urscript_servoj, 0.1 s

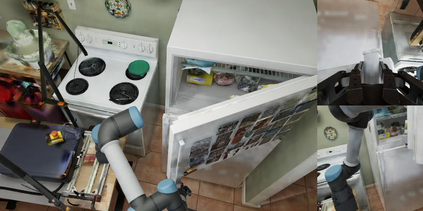R joints -243 -60 65 -56 -66 26, 452 -369 264, 10 70 -71, -99 14 0, 29. Camera 326 -713 1481, 4 58 -81, 100 -6 0
servoj([-4.2399, -1.0559, 1.1423, -0.9729, -1.1510, 0.4614])
rq_move(167)

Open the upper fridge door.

servoj([-4.2359, -0.9793, 1.0200, -0.9222, -1.1749, 0.4393])
rq_move(196)
